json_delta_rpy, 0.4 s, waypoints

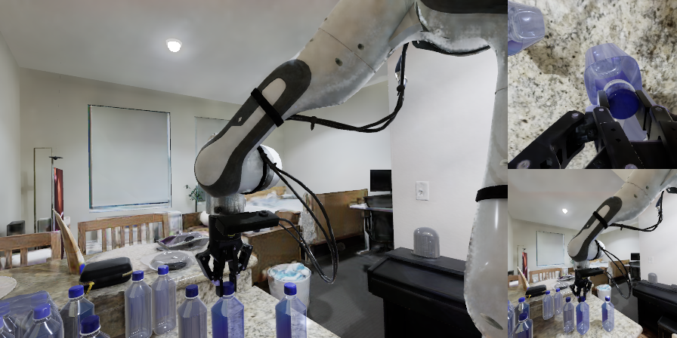R 474 51 190, 1 0 -100, 15 99 0, 30. Camera 27 396 448, 71 -70 1, -70 -71 -2

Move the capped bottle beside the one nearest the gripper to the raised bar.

{"arm": {"position": {"x": 0.8, "y": -0.8, "z": 13.2}, "rotation": {"roll": -0.1, "pitch": 0.3, "yaw": -0.4}, "grip": 0.00}}
